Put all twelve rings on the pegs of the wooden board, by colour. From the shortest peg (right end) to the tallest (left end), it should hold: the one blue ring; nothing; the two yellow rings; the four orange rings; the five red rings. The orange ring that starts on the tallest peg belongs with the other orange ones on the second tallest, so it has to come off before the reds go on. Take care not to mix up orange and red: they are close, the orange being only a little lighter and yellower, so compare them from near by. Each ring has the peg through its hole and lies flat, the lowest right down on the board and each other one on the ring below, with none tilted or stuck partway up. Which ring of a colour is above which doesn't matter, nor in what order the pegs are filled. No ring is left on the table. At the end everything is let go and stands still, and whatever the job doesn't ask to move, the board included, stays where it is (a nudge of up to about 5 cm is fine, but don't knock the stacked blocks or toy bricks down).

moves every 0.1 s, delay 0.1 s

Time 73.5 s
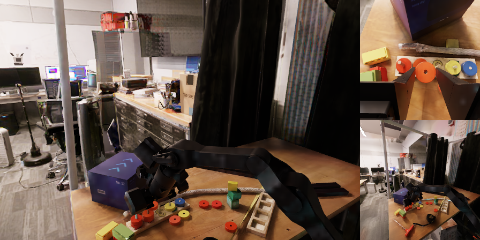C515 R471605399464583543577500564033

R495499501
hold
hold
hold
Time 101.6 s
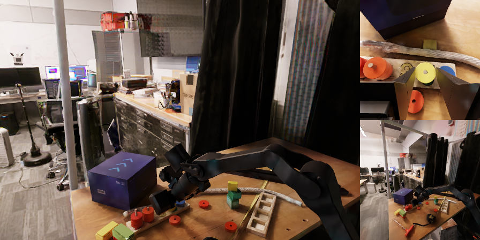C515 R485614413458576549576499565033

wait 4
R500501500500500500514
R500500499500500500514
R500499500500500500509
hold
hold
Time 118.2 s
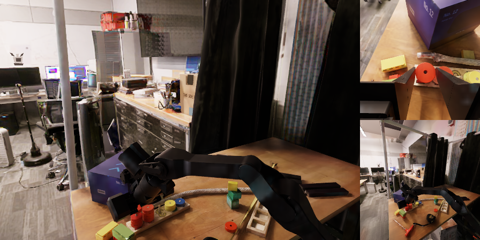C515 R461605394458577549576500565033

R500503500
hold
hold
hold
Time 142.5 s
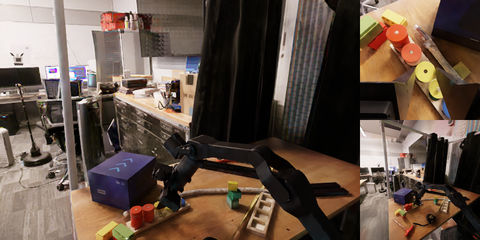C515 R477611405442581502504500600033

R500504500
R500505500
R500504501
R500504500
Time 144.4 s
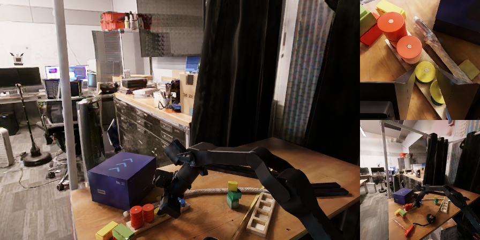C515 R477617406442581502504499600037

R500500500500500500510
hold
hold
hold
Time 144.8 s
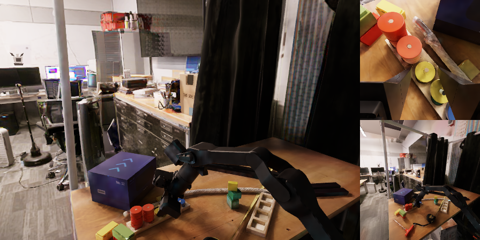C515 R477617406442581502504499600046

hold
R500497500
R500493499
R502489501
R503488502
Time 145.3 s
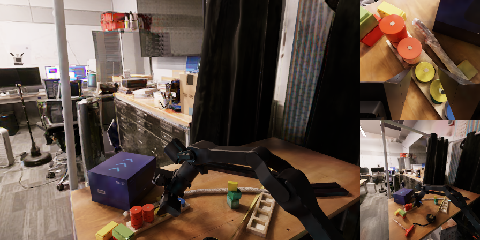C515 R477615405442582502503500600046

R505490504
R506494505
R506495505
R506495504
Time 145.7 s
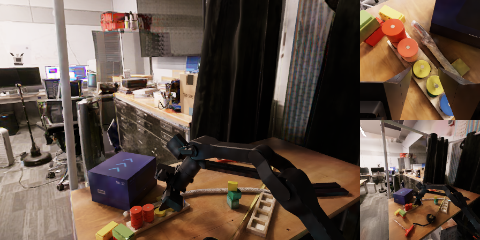C515 R480612408442581502504500600046

R505496504500501500500
R503498502
R502499502
R504499502
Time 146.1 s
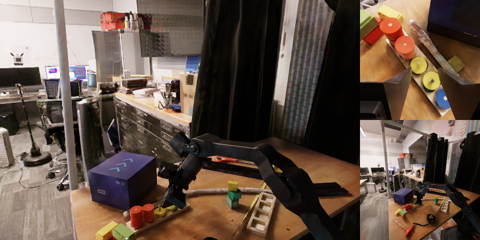C515 R481611408442582503504500600046

R504499503
R504500503
R503500503
R503499503
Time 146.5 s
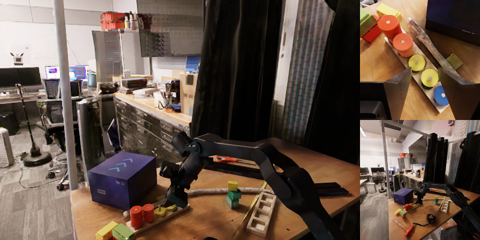C515 R483611410442582503504500600046

R503499502
R504499502
R504500502
R504499503
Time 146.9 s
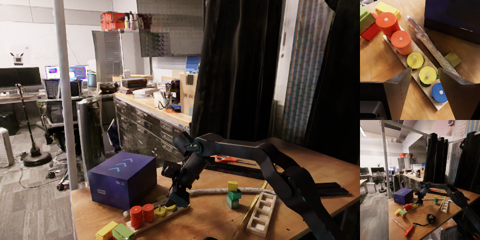C515 R484612411442582503504500600046

R503500503
R504500503
R503499502
hold
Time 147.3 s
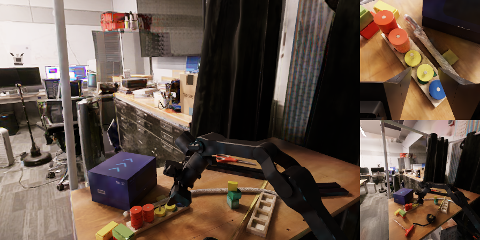C515 R486612412442582503504500600046

hold
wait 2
R499501500
R499503500
R500505500
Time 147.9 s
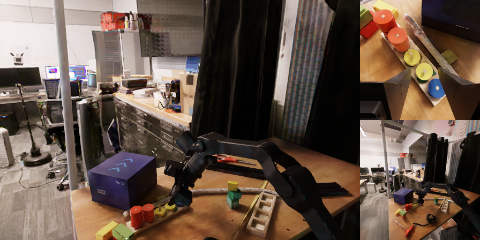C515 R486612412442581503504500600046

R500507500
R499507500
R499504500
R500505500
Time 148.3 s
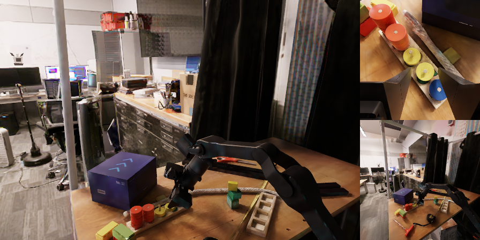C515 R486614412442581503504500600046

R500507500
R500506501
R500505501
R500502501501500500482
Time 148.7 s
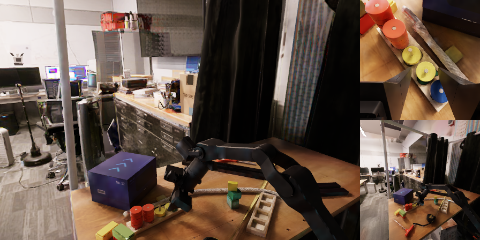C515 R486616412442581503504500600046

R500502500500500500482
R500500500500500500493
R500500500500500500495
R500500500500500500495
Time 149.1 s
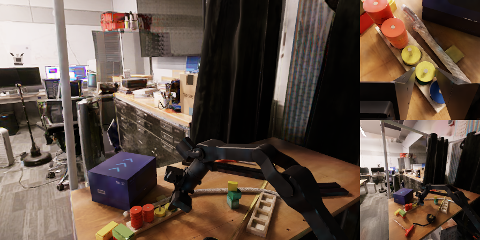C515 R486617412442581503504500600033

R500500500500500500495
R500497500500500500505
R500494500
R500489500
R500487500
R500486500
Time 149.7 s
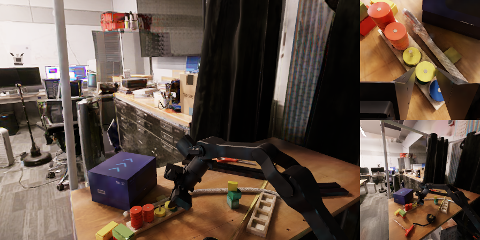C515 R486612412442581503504500600033

R500486500
R498488498
R496490497
R494494496
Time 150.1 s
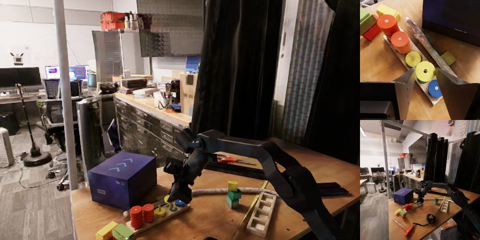C515 R485608411442581503504499600033

R494497496
R495498496
R495498496
R496499497
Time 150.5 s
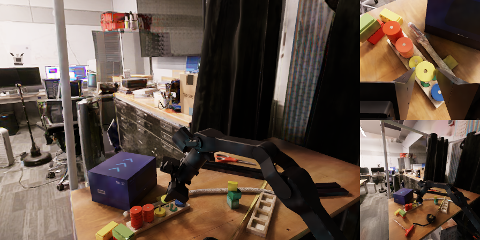C515 R483607409442581503504500600033

R497498499
R497499499
R497499498
R497500498
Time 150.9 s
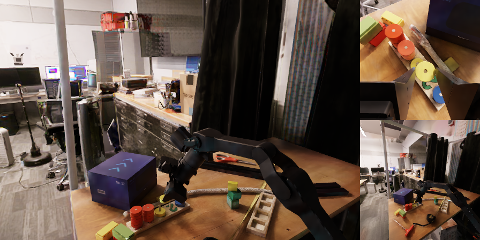C515 R481607408442581503504499600033

R496500498
R496500497
R496501497
R497501497
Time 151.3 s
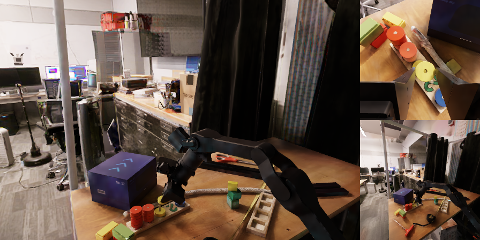C515 R480607407442582503504500600033

R497500498
R496500498
R496499498
R497501499
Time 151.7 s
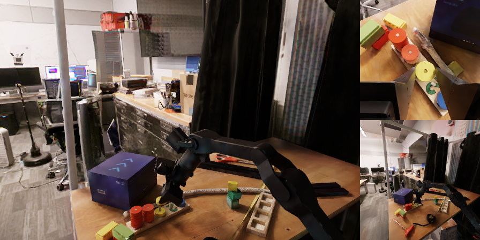C515 R479607406442581503504499600033

R498501499
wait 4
R499501500
R498502499
R498503498
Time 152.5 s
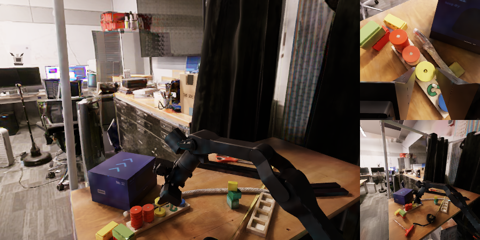C515 R478608406442581503504499600033

R498503498500499500500
R499503499
R499503500
R500505500
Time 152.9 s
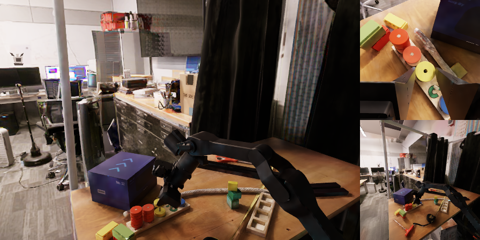C515 R477609405442581503504499600033

R500505500
R500506499
R500504500
R500503500
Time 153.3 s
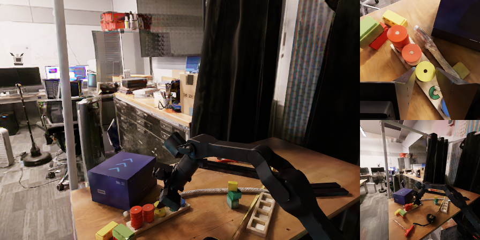C515 R477611405442582502504500600033

R500503500
R500504500
R499504499
R500504500
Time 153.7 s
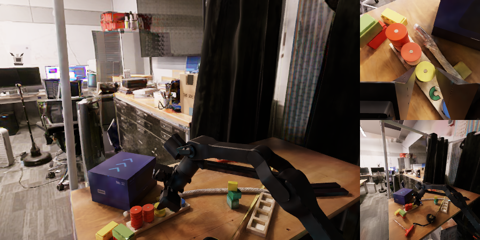C515 R477612405442582502504499600033

R500505499
R500505500
R500505500
R500503500
